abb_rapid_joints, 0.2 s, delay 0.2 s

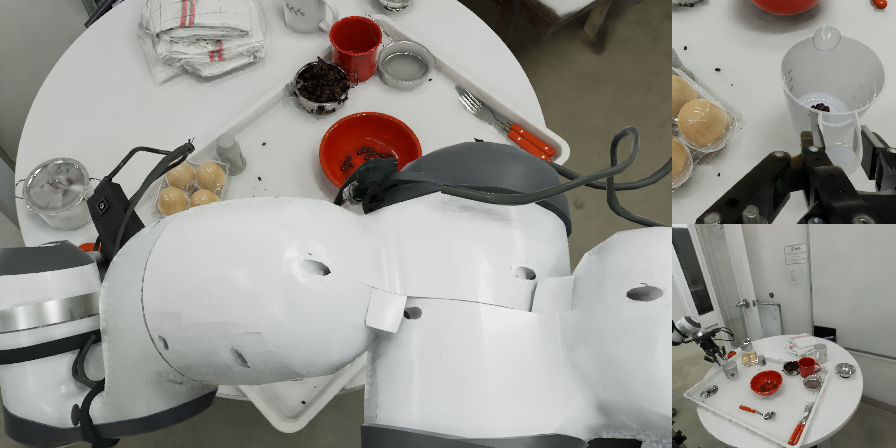R joints 41 72 -6 -58 -30 93 -34, 569 258 93, -5 -76 -65, -100 8 -3, 26. Camera 223 331 828, 35 -29 -89, -64 -77 0
MoveAbsJ [41.5,72.2,-5.9,-58.3,-29.6,92.8,-34.0], vmax, fine, tool0;
g_MoveTo 25.6;

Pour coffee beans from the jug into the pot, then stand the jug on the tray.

MoveAbsJ [41.2,75.7,-5.8,-53.7,-28.8,90.7,-34.2], vmax, fine, tool0;
g_MoveTo 0.2;
